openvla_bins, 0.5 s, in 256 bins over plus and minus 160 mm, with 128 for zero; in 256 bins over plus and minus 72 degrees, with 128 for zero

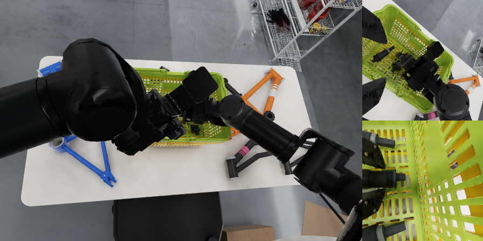R -46 -24 922, -42 7 91, 90 20 40, 42. L -29 -22 596, 11 -11 99, 59 81 3, 64. Camera 894, 20 -34 -92

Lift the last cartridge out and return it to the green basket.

131 128 119 128 128 128 53 127 126 129 131 127 130 177
